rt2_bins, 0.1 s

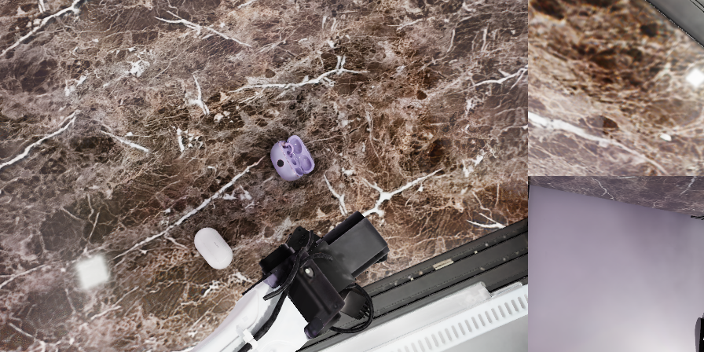R 395 -210 207, -1 96 -29, -98 -7 -18, 22. L 116 44 35, 14 -7 -99, -59 80 -14, 27. Camera 124 88 753, 17 -7 -98, -38 -93 0

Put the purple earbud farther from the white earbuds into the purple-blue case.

0 128 128 129 129 128 128 193 133 125 131 124 123 130 194
